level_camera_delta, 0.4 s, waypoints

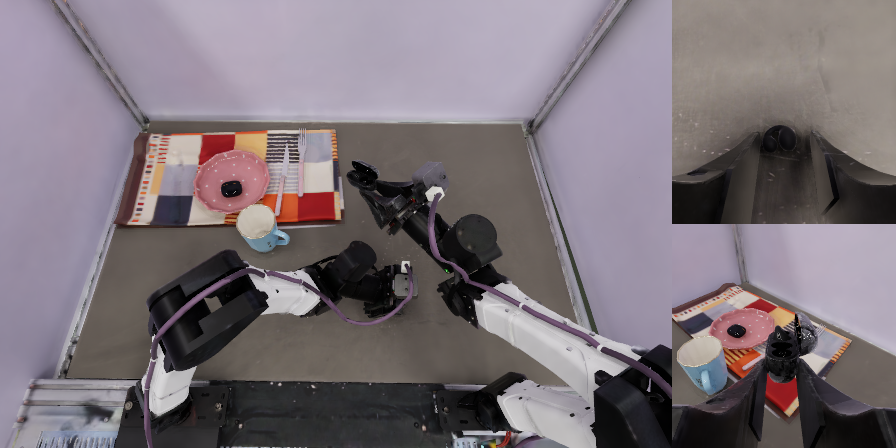R 61 533 339, -68 -14 72, 73 0 68, 25. L 139 782 198, 88 46 -9, -9 -1 -100, 43. Camera 801, 0 89 45, 100 0 0

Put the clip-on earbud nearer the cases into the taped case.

R500500500500500500485 L502499505500496499501
